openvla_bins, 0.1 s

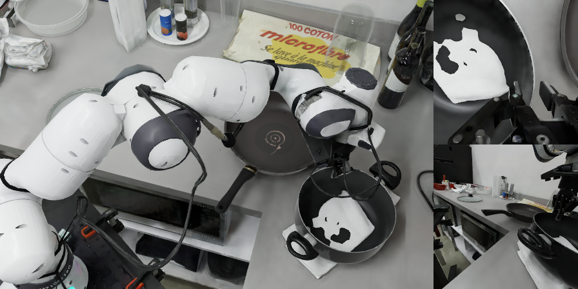R 311 66 1247, 2 61 80, -22 -77 60, 31. Camera 1151, 1 -59 -81

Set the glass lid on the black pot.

115 116 119 128 127 126 88
